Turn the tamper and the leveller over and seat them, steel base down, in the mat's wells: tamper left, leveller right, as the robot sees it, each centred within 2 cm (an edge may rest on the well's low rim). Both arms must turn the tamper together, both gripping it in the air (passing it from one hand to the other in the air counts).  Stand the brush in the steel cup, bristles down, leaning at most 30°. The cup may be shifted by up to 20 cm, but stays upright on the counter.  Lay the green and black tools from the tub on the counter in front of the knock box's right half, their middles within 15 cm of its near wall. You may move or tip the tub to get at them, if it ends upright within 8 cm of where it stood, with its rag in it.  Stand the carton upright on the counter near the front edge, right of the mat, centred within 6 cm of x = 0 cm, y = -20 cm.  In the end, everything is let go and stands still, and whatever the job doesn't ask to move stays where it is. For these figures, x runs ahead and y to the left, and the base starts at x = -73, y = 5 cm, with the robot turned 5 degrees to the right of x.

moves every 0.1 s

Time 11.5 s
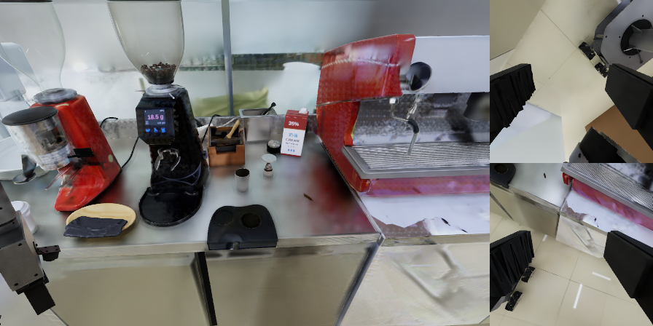C534 R628551288492578562590479538072e675542264 L391628308505598480572482432072e363609288 E500534

R499499502e500500500 B500500502
R497498507502500500500e500500499 L500501498
R494495512503500500500e501499498 L500501498
R492492519505500500500e501497497
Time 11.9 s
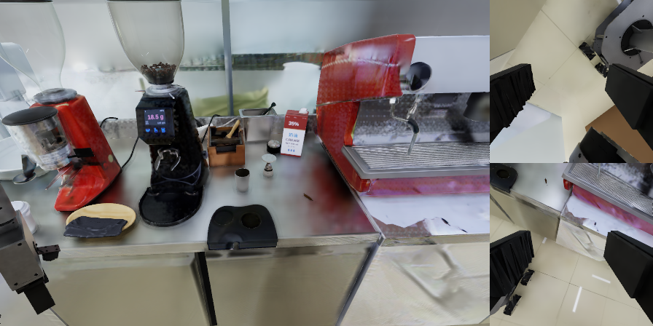C534 R625549292491576565590478538072e676542263 L391628308505598480572483432072e363609288 E500534

R490489526507499499500e501496496
R490485531508499497500e501494495
R491482538510499496500e501493494
R493479543513499494500e501494494
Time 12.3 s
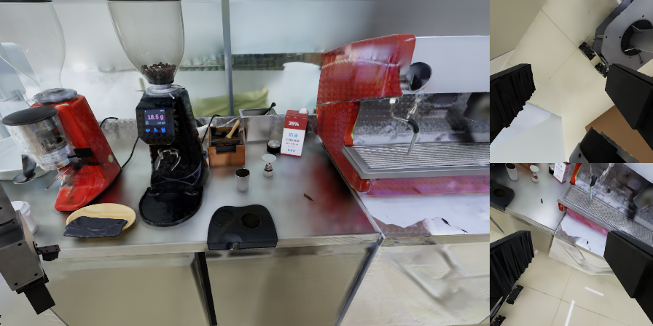C534 R620541308492566575587468537072e676539261 L391628308505598480572483432072e363609288 E500534

R498475547515499491500e501492493
R502470551516499487500e500490492
R506467552518500483500e500489492
R508464552519499480500e500489492
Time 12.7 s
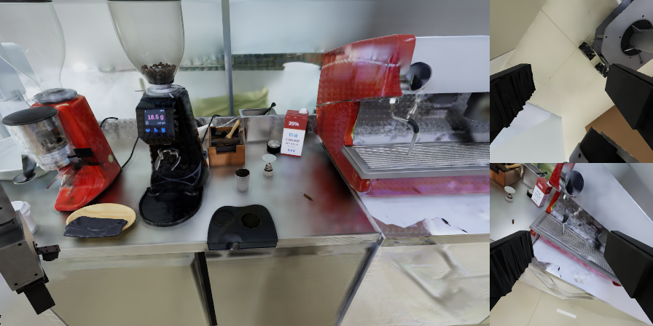C534 R620526330502543590576441527072e676535257 L391628308505598480572483432072e363609288 E500534

R512461549519499476500e499489492
R513458546519500471500e499487492
R511457540519501468500e498486493
R507457535518501464500e498487493
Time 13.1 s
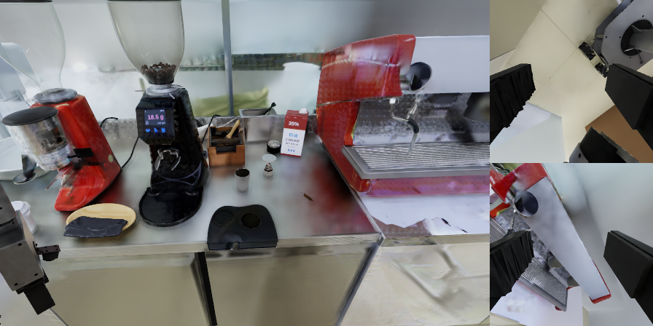C534 R625506350513510599540408504072e675529254 L391628308505598480572483432072e363609288 E500534

R502456530517501461500e497486493
R496460525516501459500e497487493
R490466519515501458500e497487493
R483472515513501458500e496487494
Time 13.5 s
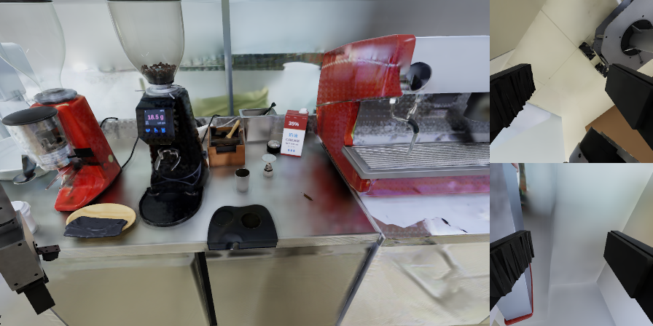C534 R621489360508478597477405480072e674523251 L391628308505598480572483432072e363609288 E500534

R476477512512501457500e496487495
R472486509511501458500e495488496
R471494507510501460500e495488496
R471501506509500463500e496489497
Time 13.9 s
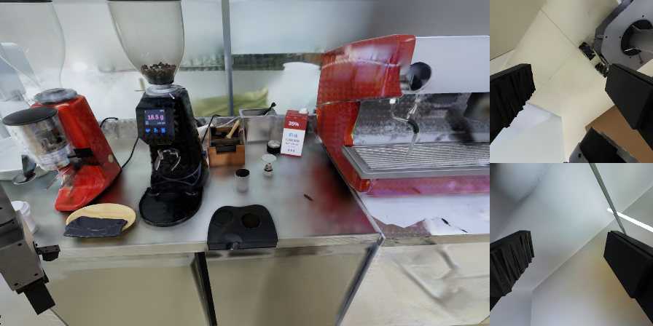C534 R608483364489462592426442467072e672517249 L391628308505598480572483432072e363609288 E500534

R472507505507500466500e496490498
R475511503506501471500e496491499
R478512502506500474500e496493499
R483513502504499479500e498495499
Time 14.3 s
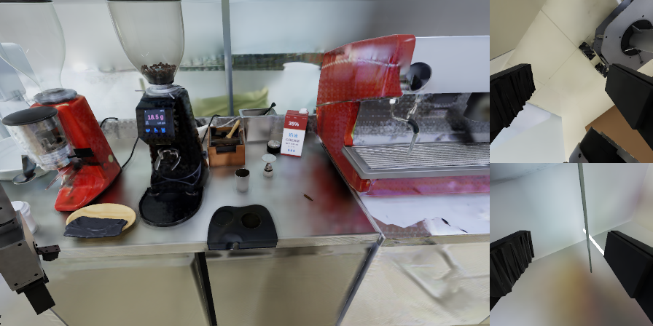C534 R597488365471463588409482463072e670514248 L391628308505598480572483432072e363609288 E500534

R489510501502500486500e498497499
R494505500502500493500e499498500
R498501500e500500501
hold
